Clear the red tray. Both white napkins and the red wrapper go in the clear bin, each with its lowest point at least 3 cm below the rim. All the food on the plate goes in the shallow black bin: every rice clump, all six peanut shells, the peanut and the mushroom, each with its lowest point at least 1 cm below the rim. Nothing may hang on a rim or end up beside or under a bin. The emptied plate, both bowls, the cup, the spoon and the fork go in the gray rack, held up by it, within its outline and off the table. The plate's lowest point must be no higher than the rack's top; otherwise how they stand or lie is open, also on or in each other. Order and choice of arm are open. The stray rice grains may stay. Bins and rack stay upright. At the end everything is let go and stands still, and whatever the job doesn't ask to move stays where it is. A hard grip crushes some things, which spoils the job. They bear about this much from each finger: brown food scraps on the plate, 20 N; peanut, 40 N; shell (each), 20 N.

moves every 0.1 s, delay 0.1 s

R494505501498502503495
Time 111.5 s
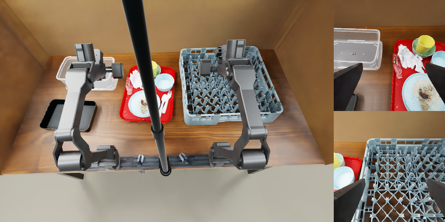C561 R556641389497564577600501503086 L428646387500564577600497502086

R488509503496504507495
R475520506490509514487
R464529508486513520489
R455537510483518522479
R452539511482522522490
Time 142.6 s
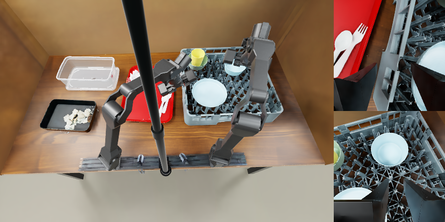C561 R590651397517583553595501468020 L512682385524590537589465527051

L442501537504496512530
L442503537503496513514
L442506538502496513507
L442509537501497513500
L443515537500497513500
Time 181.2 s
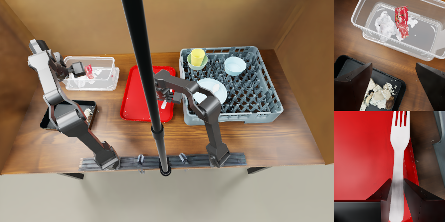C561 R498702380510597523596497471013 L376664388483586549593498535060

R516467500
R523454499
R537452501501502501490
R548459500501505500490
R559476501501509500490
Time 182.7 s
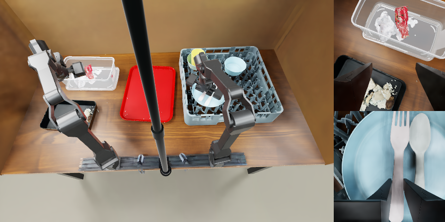C561 R551688380515597521583499444013 L376664388483586549593498535060

R500503500500500500517
R500500500500500500515
hold
hold
hold
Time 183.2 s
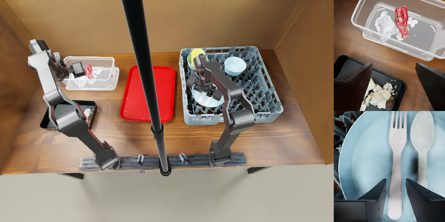C561 R551689380515597521583499444027 L376664388483586549593498535060

hold
R500491500
R500482499
R501460498502497499500
R503444497503493499500
R505442497505490499500
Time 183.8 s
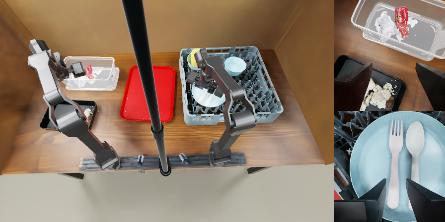C561 R551678380515596522584499446027 L376664388483586549593498535060

R506449497505489500500
R504465498504491500500
R502477498503494500500
R500492499
R500497500
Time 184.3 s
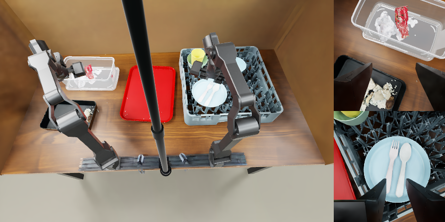C561 R553659380512595530591502459027 L376664388483586549593498535060

hold
hold
hold
hold
hold
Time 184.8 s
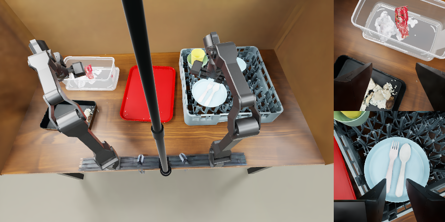C561 R553659380512594531591502459027 L376664388483586549593498535060

hold
hold
hold
hold
hold
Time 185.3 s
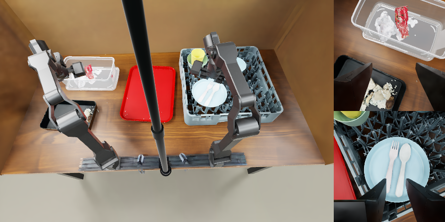C561 R553659380512594531591502459027 L376664388483586549593498535060

hold
hold
hold
hold
hold
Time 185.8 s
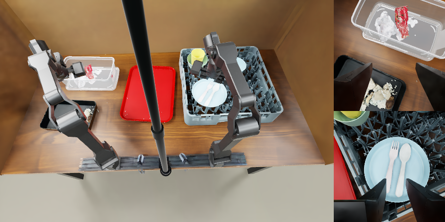C561 R553659380512594531591502459027 L376664388483586549593498535060

done
